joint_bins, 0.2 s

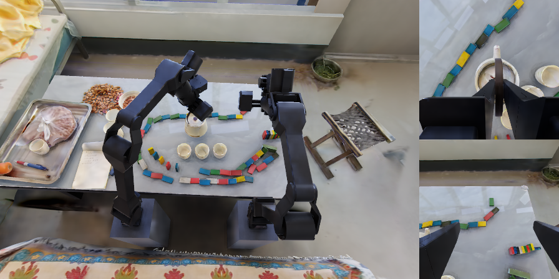R joints 1 69 73 -44 1 1, 349 -227 272, 76 0 -65, 0 -100 0, 86. L joints -28 110 110 -72 6 16, 370 13 182, 22 -23 -95, -71 -70 1, 7. Camera -149 -39 845, 50 -1 -87, 2 -100 2

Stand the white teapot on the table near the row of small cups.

128 128 128 128 128 128 255 128 126 115 139 128 128 0
